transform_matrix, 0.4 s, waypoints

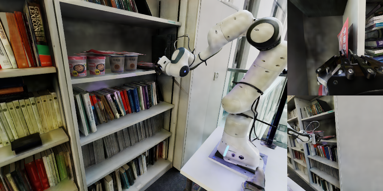R 616 -10 477, 95 -32 0, 0 0 -100, 17. Camera -110 861 601, 66 -69 -31, -72 -69 1
matrix: -0.322 0.000 0.947 0.616 -0.947 -0.001 -0.322 -0.010 0.001 -1.000 0.000 0.477; gripper: 0.017

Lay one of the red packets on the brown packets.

matrix: -0.322 -0.001 0.947 0.566 -0.947 -0.002 -0.322 -0.019 0.002 -1.000 -0.001 0.473; gripper: 0.042
